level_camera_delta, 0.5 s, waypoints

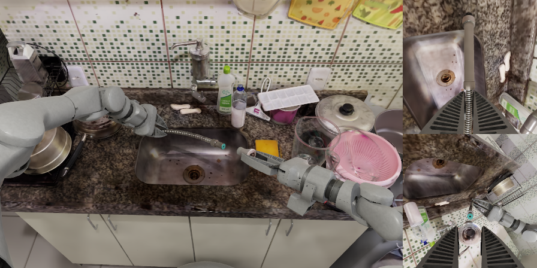R 124 781 530, -73 29 62, -67 -48 -56, 44. L -161 900 727, 35 87 36, 16 -43 89, 14. Camera 1030, -2 79 62, 100 3 0

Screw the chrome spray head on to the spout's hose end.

R500500500501500500456 L502499500500500500486
